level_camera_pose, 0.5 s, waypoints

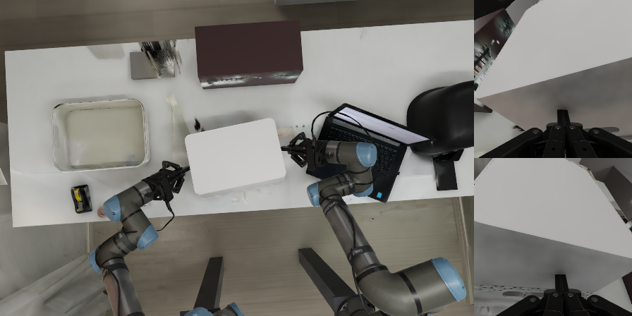R 174 1398 87, -81 58 10, -11 -33 94, 0. L -179 1399 13, 70 58 42, 27 33 -90, 0. Camera 1552, 0 100 4, 100 0 0
R543850272419558510489467594000 L455850253570558542527533410000

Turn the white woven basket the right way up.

R542842272411545503504500600000 L456842254581545538543500410000
